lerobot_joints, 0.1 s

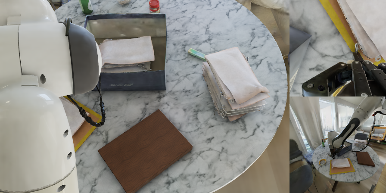R joints -2 38 24 -108 -24 142 12, 586 227 29, 0 0 -100, -41 91 0, 1. Camera -10 -192 869, 55 10 -83, 5 -99 -9
{"j1.pos": -1.9, "j2.pos": 37.6, "j3.pos": 23.8, "j4.pos": -108.4, "j5.pos": -24.0, "j6.pos": 142.0, "j7.pos": 11.5, "grip.pos": 2}

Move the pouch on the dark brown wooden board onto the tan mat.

{"j1.pos": -2.5, "j2.pos": 37.8, "j3.pos": 24.2, "j4.pos": -108.5, "j5.pos": -23.5, "j6.pos": 142.4, "j7.pos": 10.9, "grip.pos": 16}
